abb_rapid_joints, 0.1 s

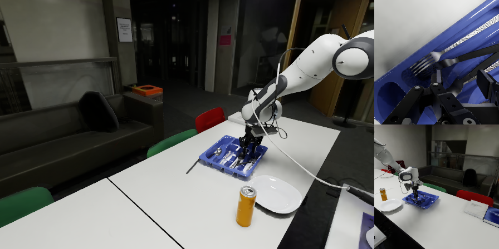R joints 7 30 -22 -116 19 143 1, 576 -162 80, 0 0 -100, 47 88 0, 51. Camera 201 752 634, 62 -68 -39, -74 -68 1
MoveAbsJ [6.8,29.8,-22.4,-116.3,18.6,143.1,0.6], vmax, fine, tool0;
g_MoveTo 50.7;

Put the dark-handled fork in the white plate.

MoveAbsJ [9.7,27.9,-24.4,-118.5,20.9,142.5,13.0], vmax, fine, tool0;
g_MoveTo 50.1;
